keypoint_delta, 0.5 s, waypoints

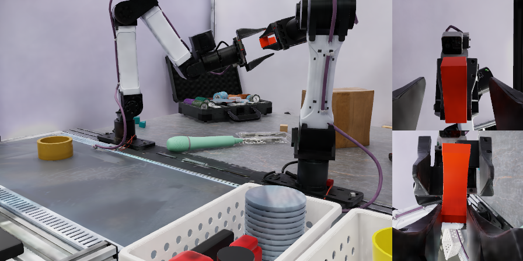R 202 32 1257, -35 27 90, 31 94 -16, 25. L 206 37 1305, 95 -31 0, -30 -94 16, 72. Camera 339, 0 23 97, 100 0 0

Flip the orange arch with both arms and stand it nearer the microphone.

R500500500508524496492477504 L500501500504506499499497499
